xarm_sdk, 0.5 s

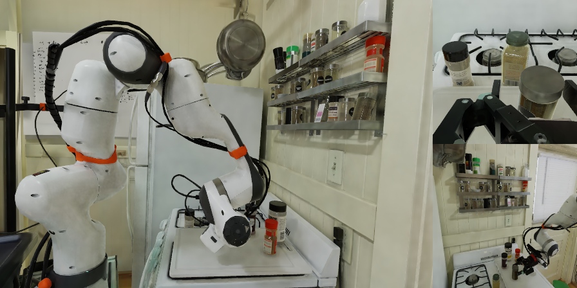R 447 106 141, 33 89 -32, 94 -34 1, 71. Camera 71 -607 484, 43 90 -7, 90 -43 6
arm.set_servo_cartesian([447.0, 105.7, 141.0, 178.8, -71.2, 71.2])
arm.set_gripper_position(697)

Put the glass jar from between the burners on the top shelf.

arm.set_servo_cartesian([455.0, 104.2, 130.9, 179.7, -77.9, 70.0])
arm.set_gripper_position(696)
